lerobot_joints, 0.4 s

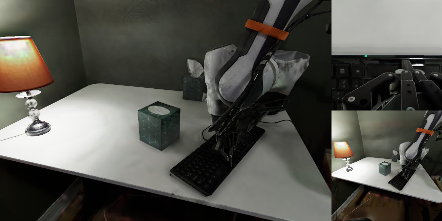R joints 4 18 -9 -146 9 153 0, 387 -32 31, -21 5 -98, 23 97 0, 0. Camera 317 500 451, 43 -79 -43, -88 -47 0
{"j1.pos": 4.3, "j2.pos": 18.2, "j3.pos": -8.8, "j4.pos": -146.1, "j5.pos": 9.4, "j6.pos": 153.0, "j7.pos": -0.4, "grip.pos": 0}

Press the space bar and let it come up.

{"j1.pos": 5.2, "j2.pos": 9.1, "j3.pos": -10.6, "j4.pos": -147.6, "j5.pos": 5.5, "j6.pos": 145.6, "j7.pos": 2.3, "grip.pos": 46}
